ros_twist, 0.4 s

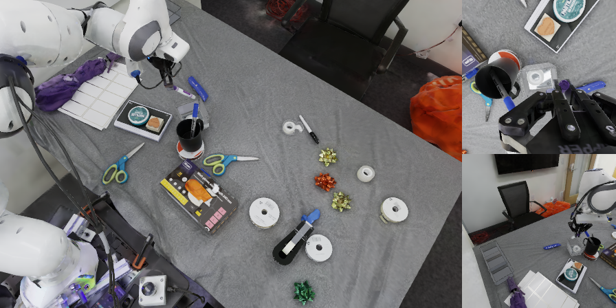R 585 156 214, -1 0 -100, 59 81 0, 14. Camera 193 -443 1052, 35 29 -89, 64 -77 0

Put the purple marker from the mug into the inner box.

twist: {linear: {x: -0.001, y: 0.001, z: -0.101}, angular: {x: 0.00, y: 0.00, z: 0.01}}
gripper: {position: 0.001}
